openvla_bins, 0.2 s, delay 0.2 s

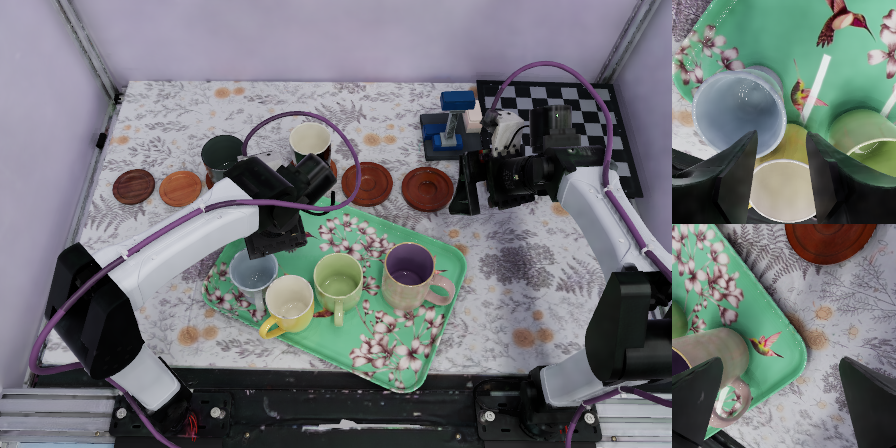R 241 -40 937, -48 1 88, 86 -18 47, 89. L -107 36 908, -20 9 97, 94 -24 22, 35. Camera 948, -2 -51 -86

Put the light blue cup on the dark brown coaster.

128 128 128 128 128 128 255 128 127 128 129 128 129 104
